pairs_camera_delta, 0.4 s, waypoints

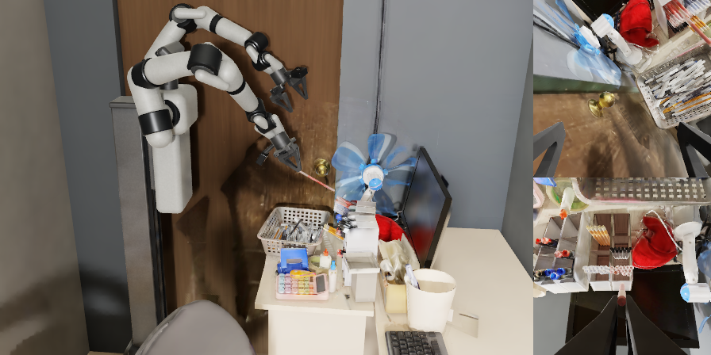R 104 -31 1845, 53 83 18, 22 -34 91, 6. L 108 -259 1923, 56 80 21, -60 57 -56, 89. Camera 909, 0 -94 -34

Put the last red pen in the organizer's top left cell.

R: position x=+73 y=+47 z=-7 rotation rx=+0.2 ry=-0.6 rz=+3.3 grip=-2 | L: position x=+0 y=+0 z=+0
